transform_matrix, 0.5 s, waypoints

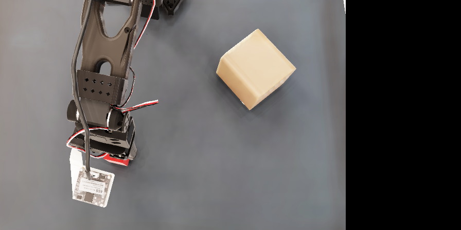R 257 -52 21, 10 -2 -99, -26 -97 0, 29. Camera 334 28 551, -24 1 -97, 0 100 1
matrix: 0.961 -0.260 0.097 0.257 -0.259 -0.966 -0.024 -0.052 0.100 -0.002 -0.995 0.021; gripper: 0.029

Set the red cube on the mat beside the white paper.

matrix: 0.962 -0.204 0.182 0.248 -0.201 -0.979 -0.036 -0.031 0.185 -0.002 -0.983 0.053; gripper: 0.016
